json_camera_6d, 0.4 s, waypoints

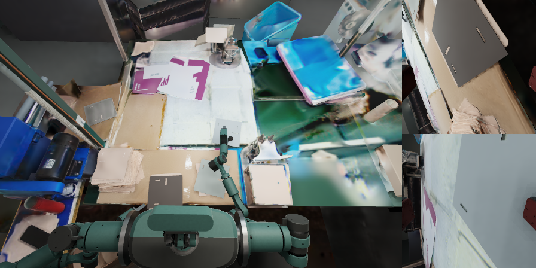R 162 -6 1283, 14 -53 84, 10 85 52, 84. L -332 422 1015, 48 -22 85, -45 77 46, 86. Camera 1186, 2 -46 -89
{"right": {"position": [0.162, -0.006, 1.283], "rotation": [0.986, -0.013, -0.169, 0.100, 0.849, 0.519], "gripper": 0.084}, "left": {"position": [-0.332, 0.422, 1.015], "rotation": [0.754, 0.598, -0.270, -0.446, 0.769, 0.457], "gripper": 0.086}}

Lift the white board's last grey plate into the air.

{"right": {"position": [0.138, 0.000, 1.282], "rotation": [0.987, -0.008, -0.158, 0.087, 0.862, 0.500], "gripper": 0.086}, "left": {"position": [-0.332, 0.422, 1.015], "rotation": [0.753, 0.600, -0.272, -0.447, 0.768, 0.459], "gripper": 0.086}}
